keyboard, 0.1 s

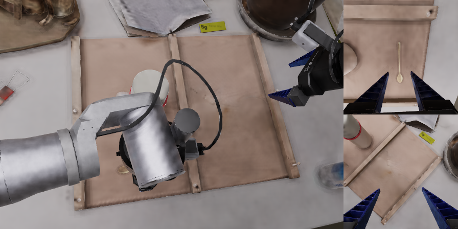R 351 520 287, -33 91 26, 60 -1 80, 102. L 46 654 101, 9 100 1, 16 0 -99, 56. Camera 700, 17 93 33, 98 -18 0

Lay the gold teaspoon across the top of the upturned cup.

L> a1 f5 s1 x34
